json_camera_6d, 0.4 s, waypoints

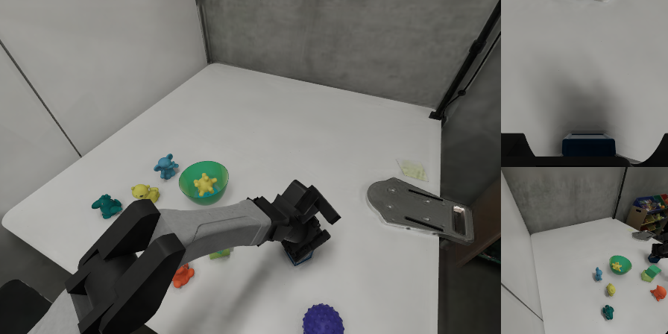R 126 208 671, 56 36 74, 43 64 -64, 47. Camera 668, -3 -69 -72
{"arm": {"position": [0.126, 0.208, 0.671], "rotation": [0.707, -0.678, -0.202, 0.431, 0.639, -0.637], "gripper": 0.047}}

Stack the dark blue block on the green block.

{"arm": {"position": [0.121, 0.190, 0.652], "rotation": [0.701, -0.684, -0.202, 0.440, 0.637, -0.633], "gripper": 0.039}}
